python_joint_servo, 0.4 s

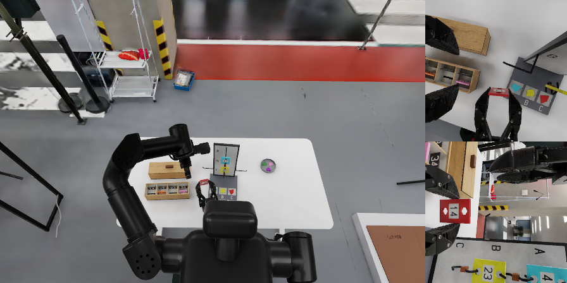R joints -15 -16 71 -98 -21 -1 -55, 428 103 133, 96 26 -13, 26 -97 -1, 44. L joints -123 32 -128 -102 79 62 -27, 451 193 199, 1 0 -100, -95 -32 -1, 57. Camera -123 37 1324, 57 2 -82, 4 -100 0
right.servo_j([-0.255, -0.276, 1.232, -1.709, -0.367, -0.015, -0.954])
right.gripper.move(0.044)
left.servo_j([-2.148, 0.564, -2.228, -1.785, 1.379, 1.088, -0.470])
left.gripper.move(0.057)

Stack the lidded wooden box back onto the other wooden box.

right.servo_j([-0.219, -0.303, 1.201, -1.685, -0.372, -0.070, -1.065])
right.gripper.move(0.000)
left.servo_j([-2.118, 0.603, -2.363, -1.693, 1.100, 0.870, -0.680])
left.gripper.move(0.095)
